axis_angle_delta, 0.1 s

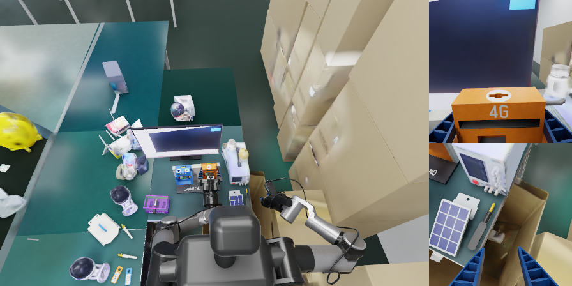R 361 -278 172, 53 25 -81, 42 -91 0, 41. L 541 38 214, 99 3 12, 3 -100 -1, 84. Camera -94 36 1450, 55 -3 -83, -5 -100 0

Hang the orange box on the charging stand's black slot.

right position: 0.0 0.0 0.0; gripper: 4.2
left position: -0.1 -0.1 -0.7; rotation: 0.44 0.79 -0.42 0.3; gripper: 6.6
